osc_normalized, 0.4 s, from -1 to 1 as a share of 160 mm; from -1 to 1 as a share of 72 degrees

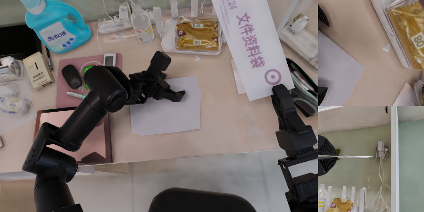R 378 -196 270, 93 30 21, 20 6 -98, 2. L 501 77 1, 36 -49 -79, -70 -70 12, 94. Camera 150 5 882, 29 14 -95, 5 -99 -13

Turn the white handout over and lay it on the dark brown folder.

[0.000, 0.000, 0.000, 0.000, 0.000, 0.000, 1.00, -0.046, -0.008, -0.003, 0.000, 0.000, 0.000, -1.00]
